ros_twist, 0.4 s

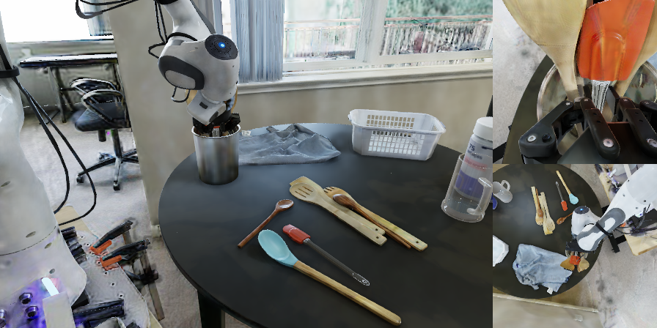R 528 157 136, 28 52 -80, 87 -49 -1, 26. Camera 10 -572 495, 59 67 -46, 74 -67 -2

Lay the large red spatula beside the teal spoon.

twist: {linear: {x: 0.000, y: 0.001, z: 0.001}, angular: {x: 0.00, y: 0.00, z: 0.00}}
gripper: {position: 0.027}
